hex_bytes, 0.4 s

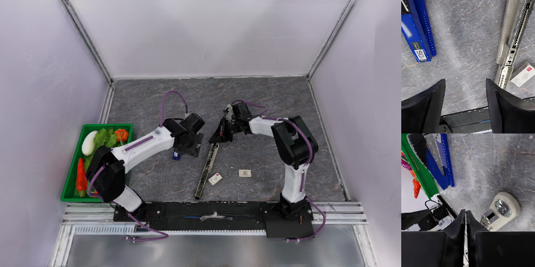R 23 907 478, -80 59 8, 58 80 -12, 0. L -75 858 393, 12 94 31, 96 -3 -27, 51. Camera 963, -3 87 49, 100 3 0

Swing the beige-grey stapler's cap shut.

75B9646C37D385C845FFF5C198B74E7B387D84E5C8
